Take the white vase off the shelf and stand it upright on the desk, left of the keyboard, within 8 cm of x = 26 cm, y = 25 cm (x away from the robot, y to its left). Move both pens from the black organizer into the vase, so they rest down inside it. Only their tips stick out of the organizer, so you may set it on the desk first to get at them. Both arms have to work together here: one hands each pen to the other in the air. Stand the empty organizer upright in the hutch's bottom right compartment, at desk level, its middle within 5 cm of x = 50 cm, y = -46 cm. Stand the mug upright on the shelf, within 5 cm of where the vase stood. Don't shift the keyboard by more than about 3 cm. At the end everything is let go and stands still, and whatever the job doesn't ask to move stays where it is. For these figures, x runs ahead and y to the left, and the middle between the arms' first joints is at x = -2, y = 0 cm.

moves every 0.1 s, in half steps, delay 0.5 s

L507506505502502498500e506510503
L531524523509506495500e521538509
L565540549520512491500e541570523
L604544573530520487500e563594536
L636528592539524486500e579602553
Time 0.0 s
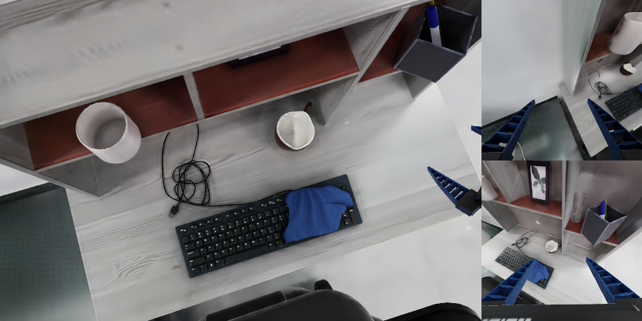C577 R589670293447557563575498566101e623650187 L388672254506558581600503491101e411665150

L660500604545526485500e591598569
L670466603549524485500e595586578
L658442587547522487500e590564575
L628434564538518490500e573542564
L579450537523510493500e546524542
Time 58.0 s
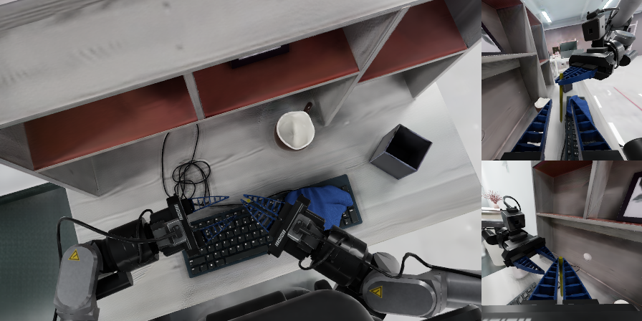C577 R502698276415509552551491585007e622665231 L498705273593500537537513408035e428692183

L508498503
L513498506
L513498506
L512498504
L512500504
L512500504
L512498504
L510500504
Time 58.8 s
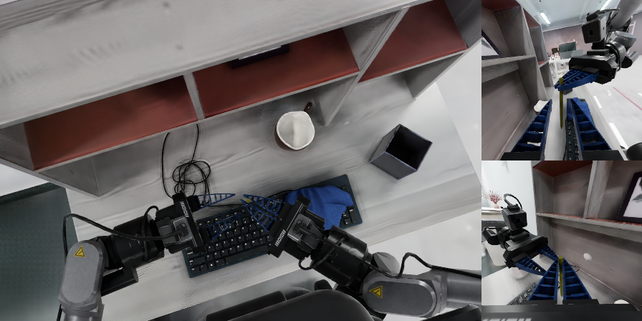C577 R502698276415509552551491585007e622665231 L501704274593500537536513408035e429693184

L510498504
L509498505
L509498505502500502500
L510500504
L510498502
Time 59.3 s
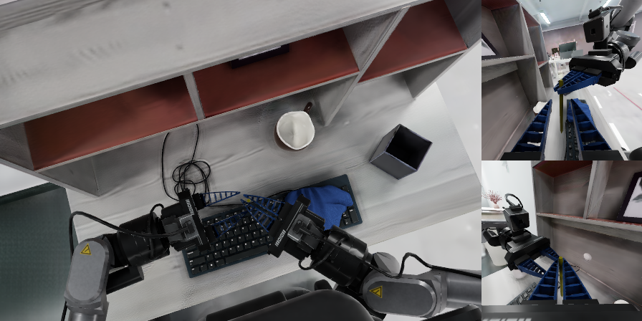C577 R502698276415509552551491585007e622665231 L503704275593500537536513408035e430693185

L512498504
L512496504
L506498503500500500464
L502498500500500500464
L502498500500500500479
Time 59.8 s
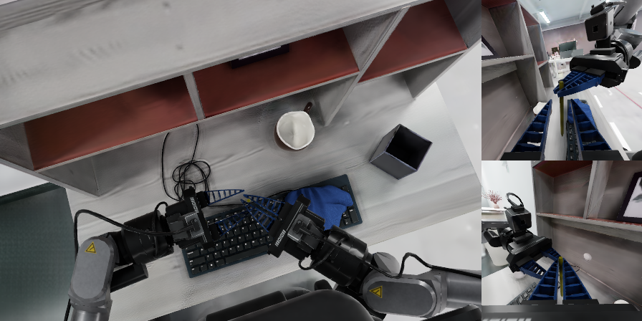C577 R502698276415509552551491585007e622665231 L505704276593501537536514408035e431693186

L502498500500500500494
L502498500500500500494
L500498500500500500494
hold
hold
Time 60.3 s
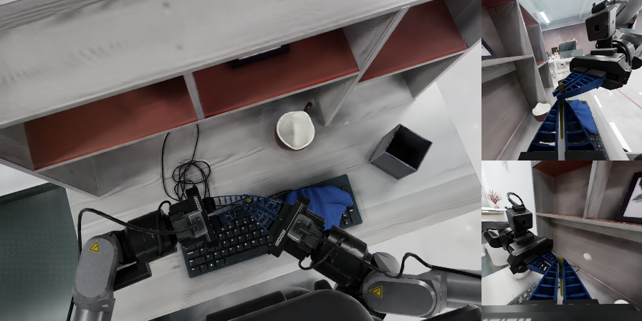C577 R502698276415508552551491585007e622665231 L507704276593501537536514408007e431694187

hold
hold
R500500498500500500530
R500500498500500500530
R500500500500500500522
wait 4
R500488500500500500540
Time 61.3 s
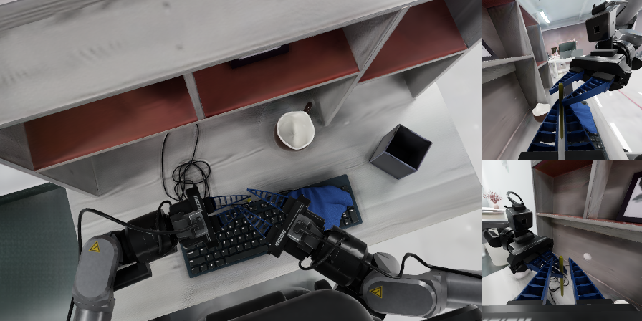C577 R502698276415509552551491585034e622665230 L507704276593501537536514408007e431694187

R500476500500500500540
R502470500500500500540
R502470500500500500532
R500482500500500500519
R500494502500500500507
hold
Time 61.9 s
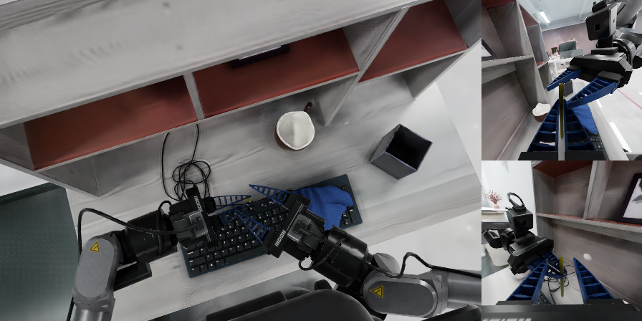C577 R502697276415509552551491585060e622665231 L507704276593501537536514408007e431694187

hold
hold
L480504501498496500494e497498491
L425516499492484499494e486492459
L358530486484468501494e472482417
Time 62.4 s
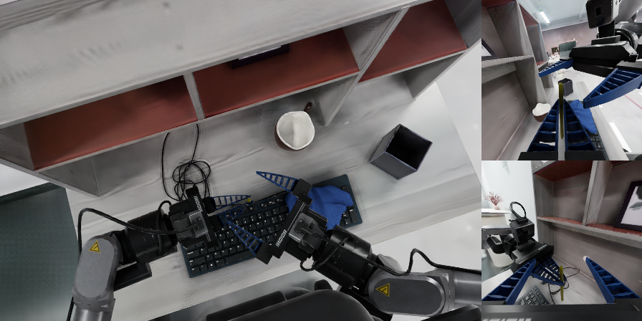C577 R502692276415509552551492585101e623663231 L507704276593501537536514408007e431694186

L311536463477458505494e465466383
L293532438476456508494e465448371
L300522420478458513494e469434374
L329506415479466515494e476428391
L374496424484478514494e484434419
L429494450490488511494e489456452
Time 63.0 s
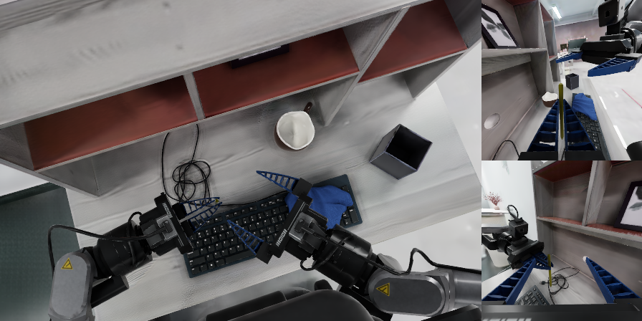C577 R502692276415509552551492585101e623663231 L486708275586504551550507414007e428690176

L475498480495496505494e497482479
L497498495
hold
hold
hold
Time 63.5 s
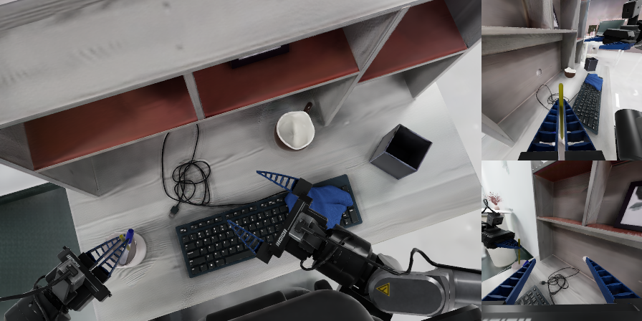C577 R502692276415509552551491585101e623663231 L444710257566523571573500432007e421676150

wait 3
L500514498
L500526498
L500530500
L502528500
L502530500
L502530502
L502530502
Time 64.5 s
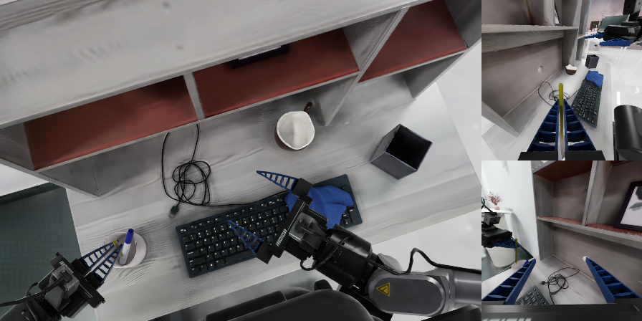C577 R502692276415509552551491585101e623663231 L442712255565525571574501432007e421675148

L502524500
L502524500
L500528502
L502530502
L502530500
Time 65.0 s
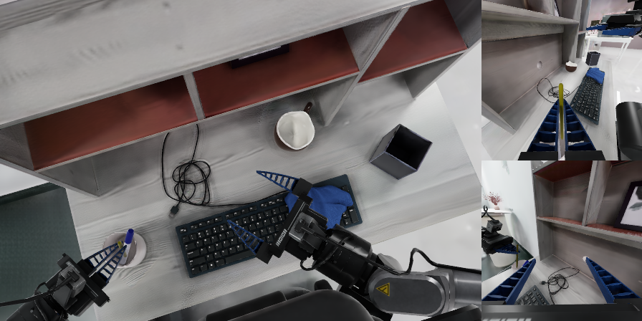C577 R502692276415509552551491585101e623663231 L442719255565525571574500432007e423678150

L502530500
L502530500
L502530502
L502524502
L502524502
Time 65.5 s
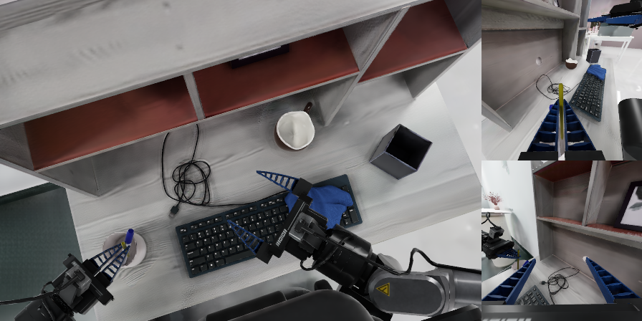C577 R502692276415509552551491585101e623663231 L442726255565525571574500432007e424680153

L502528500
L502524500
L502516502
L504510503
L504508503
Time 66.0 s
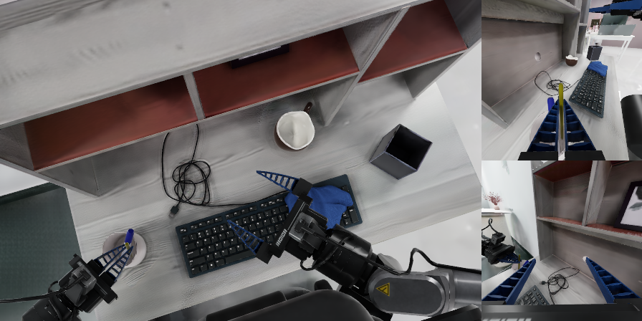C577 R502692276415509552551491585101e623663231 L442733255565525571574500432007e425683156

L502506500
L502502500500500498530
L502502502500500498530
L502500502500498500521
hold
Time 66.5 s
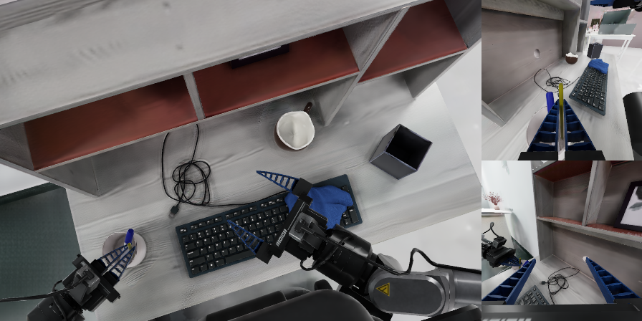C577 R502692276415509552551491585101e623663231 L442737255565525571574500432007e426685158

hold
hold
hold
L495492495
L491482491
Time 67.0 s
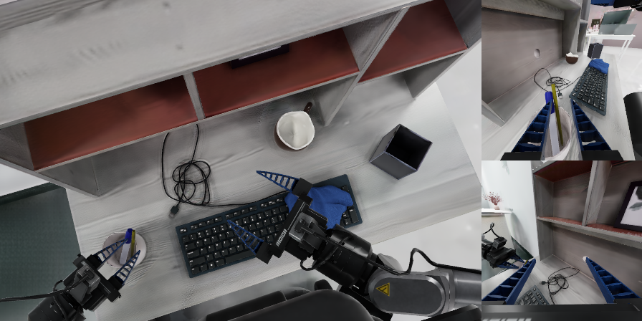C577 R502692276415509552551491585101e623663231 L442738255565525572574500433035e426685158

L486474488
L486474488
L488474488
L488474486
L491482491
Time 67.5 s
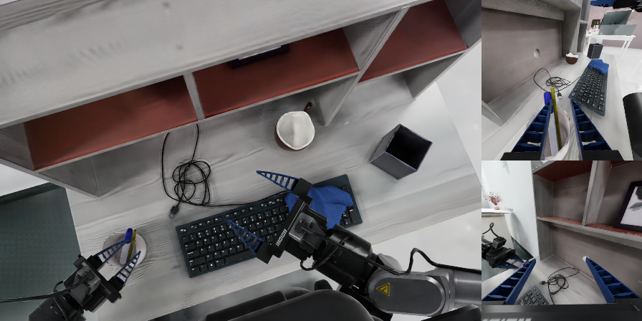C577 R502692276415509552551491585101e623663231 L442737254565525572574500433035e427685157

L491482491
L492476489
L488474488
L488474488e484478487
L488476488e484478487
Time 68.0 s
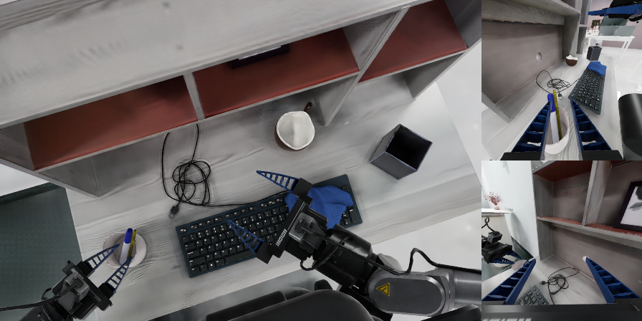C577 R502692276415509552551491585101e623663231 L439731251565525572574500433035e425681153

L490478486
L490476486
L488474486
L488474486
L490476488
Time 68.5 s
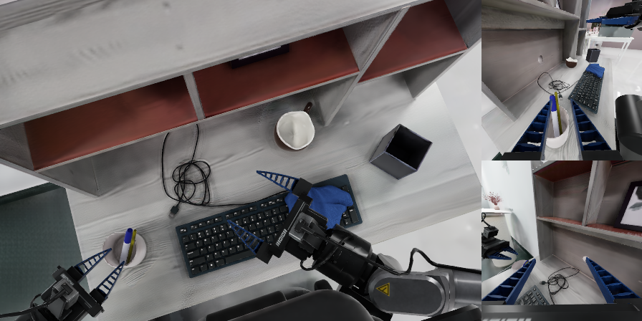C577 R502692276415509552551491585101e623663231 L437725249565525572574500433035e423678150

L495486493
L498494498
L500496498
L500496498
hold
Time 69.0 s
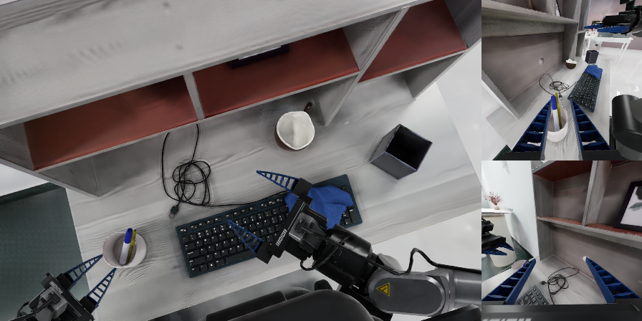C577 R502692276415509552551491585101e623663231 L434720246565525572574500433035e422674147

hold
hold
R511510520496510501500e497506491
R548536570485536508500e490526470
R606574626469570515500e481546438
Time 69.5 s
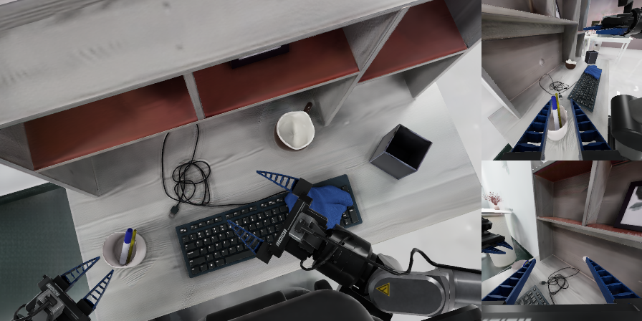C577 R502692276415509552551491585101e623663230 L434718245565525572574500433035e421673146

R676622645459598518500e469558410
R747662615455616515500e458556390
R794686550452624511500e451544383
R682614504471572504500e471522429
R668600461475564502500e469514437
R699612432473578502500e462514429
R662594424476562496500e468508444
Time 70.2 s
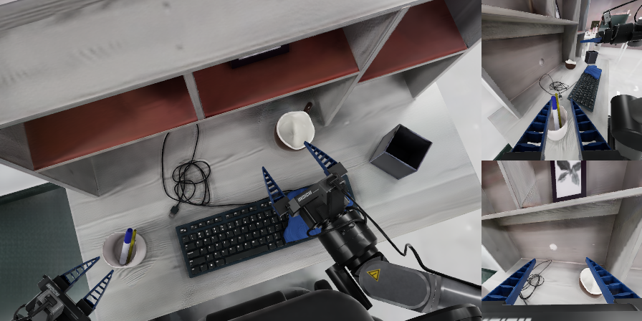C577 R530711302454518587589516543101e618672218 L434718245565525572574500433035e421673146

R563536461490524498500e488502476
R513506492
hold
hold
hold
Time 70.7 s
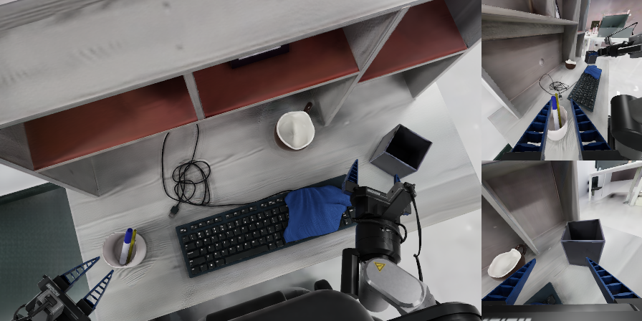C577 R583744297523544587592521466101e609678199 L434718245565525572574500433035e421673146

R509502509501506492500e481518503
R524506526502518472500e445550518
R525508536500528462500e414572533
R506508527498524473500e424558533
R494502515499510492500e463526519
R497500506
hold
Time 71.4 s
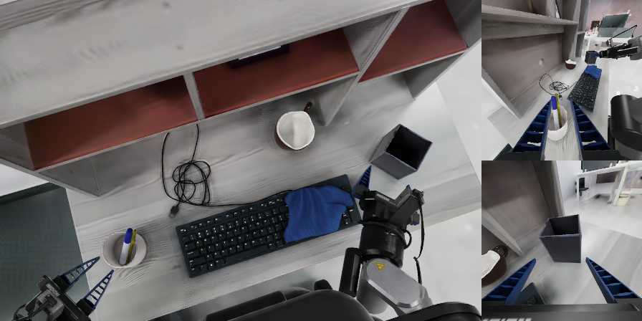C577 R590747295534544583589514457101e605680197 L434718245565525572574500433035e421673146

hold
hold
R507502509
R513504520
R516504525
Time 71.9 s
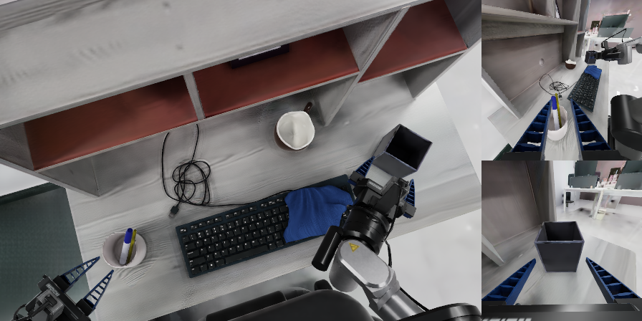C577 R592748300550538578584500446101e594690202 L434718245565525572574500433035e421673146

R516502527
R516502525
R516502525
R514504524
R514504524
R515502523
R513502520
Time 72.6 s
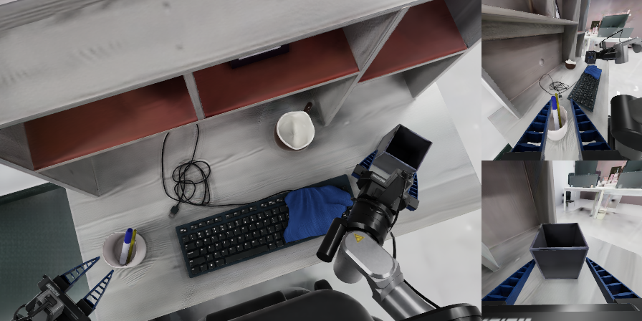C577 R595749304550538578584500446101e595690205 L434718245565525572574500433035e421673146

R511502518
R507500509500502498460
R502498502500502498460
R500500500500500500460
R500500500500500500460
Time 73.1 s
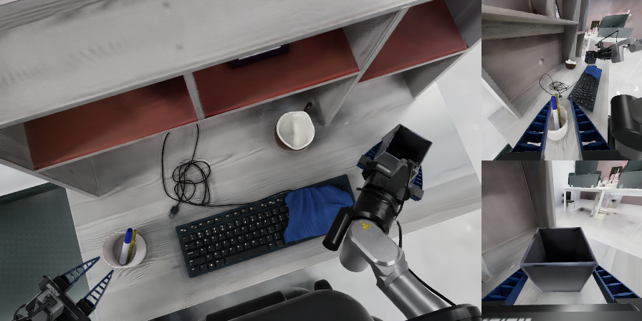C577 R599750310550538578584500446101e596690209 L434718245565525572574500433035e421673146

R500500500500500500460
R500488500
R500476500
R502468500
R504468501
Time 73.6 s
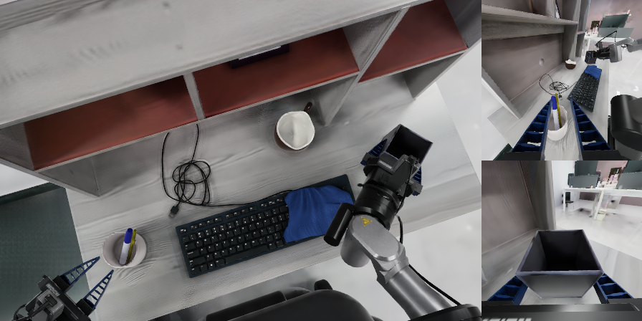C577 R600750312551538578584500446087e596691210 L434718245565525572574500433035e421673146

R504468501
R504468501
R502482500
R502492500
hold
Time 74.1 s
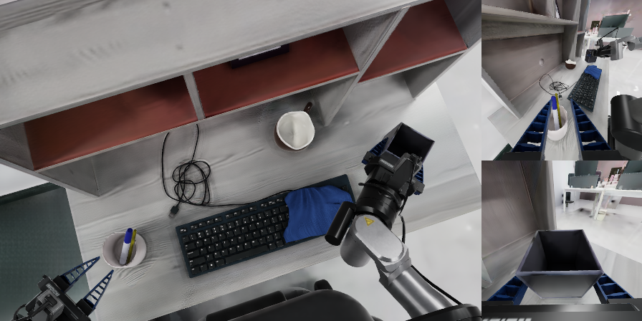C577 R600746312550538578584500446087e597690209 L434718245565525572574500433035e421673146

hold
hold
hold
R499498508502498500490e501500504
R491494531508492499490e504500513
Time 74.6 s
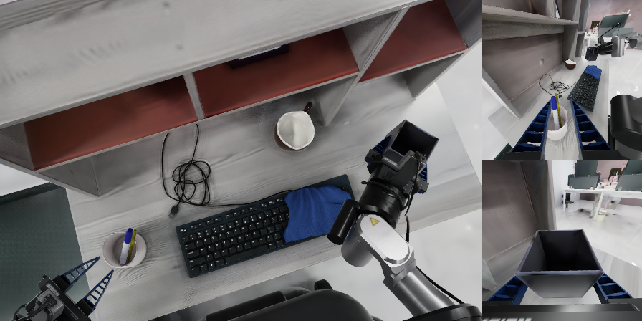C577 R600742312550538578584500446087e598689209 L434718245565525572574500433035e421673146

R479490559514480498490e506500527
R465488582516472499490e510498540
R459488595514466498490e512496550
R452488604514460498490e513492559
R452494602510456498490e513490563
R455504594505456495490e512486567
R464510586499460496490e510482566
R476518573491464495490e510480564
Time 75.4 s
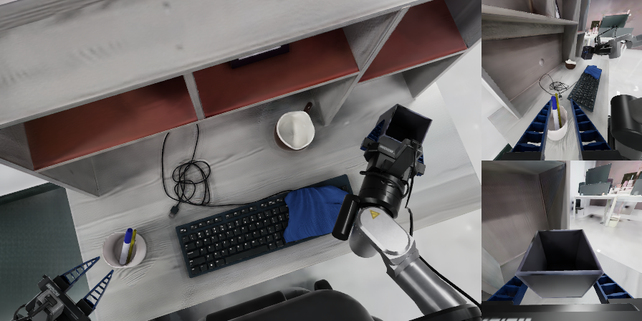C577 R595740325538530588591505459087e600688215 L434718245565525572574500433035e421673146

R490520561487470492490e509478558
R504520549487478492490e506478552
R513518536487484494490e503482543
R514516524489488494490e503484531
R512510516492494497490e501490518
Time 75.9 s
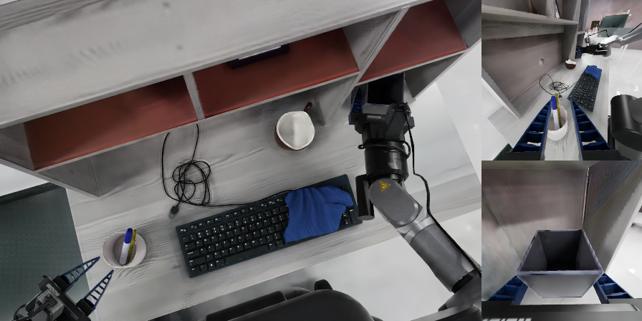C577 R584741348502526597600505496087e603685230 L434718245565525572574500433035e421673146

R505504507e501496508
hold
hold
hold
hold
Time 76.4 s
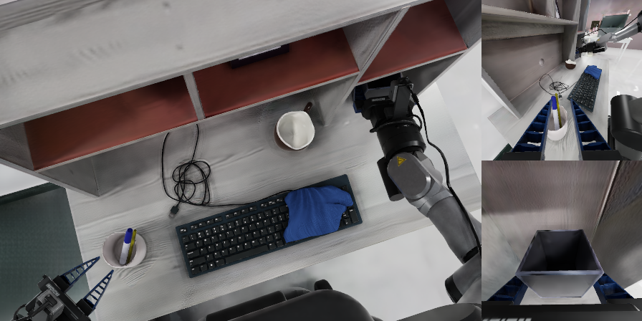C577 R586746358488537592599500513087e605680240 L434718245565525572574500433035e421673146

R498510502
R498520502
R498522498
R498516498
R498508500
R498506500
R498502500500500500515
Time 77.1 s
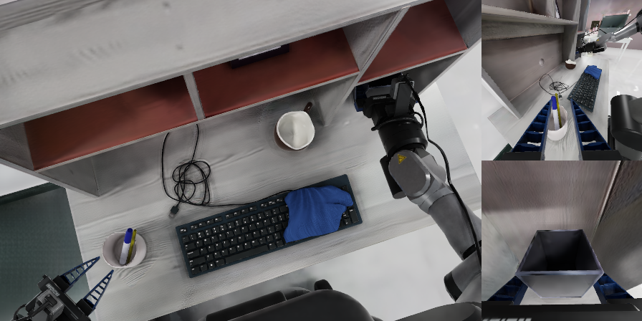C577 R586747359488537592599500513087e604680242 L434718245565525572574500433035e421673146

R498502498500500500515
R498502498500500500512
R500504498
R500504498
hold
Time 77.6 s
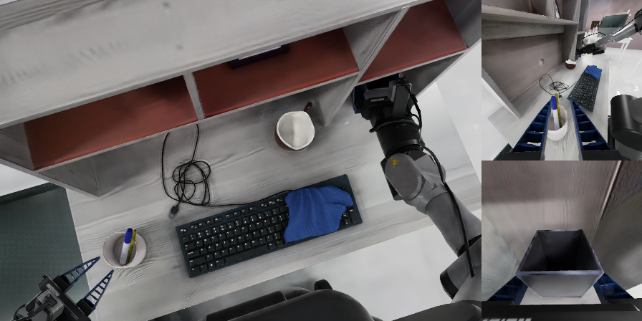C577 R586750359488538592599500513088e603681243 L434718245565525572574500433035e421673146

hold
R500496488
R501490478
R504488474
R506486475
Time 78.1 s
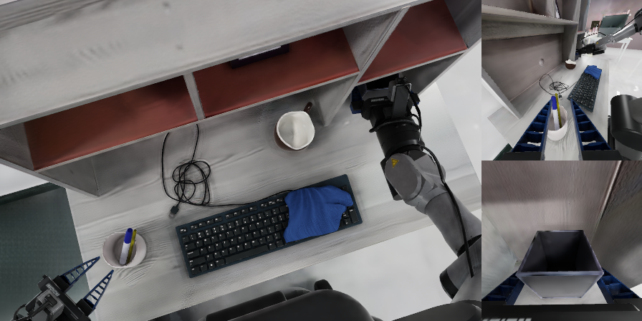C577 R586750359488538592599500513100e603681243 L434718245565525572574500433035e421673146

R506486475
R508486477
R508486477
R508484475
R506484475
R506486475
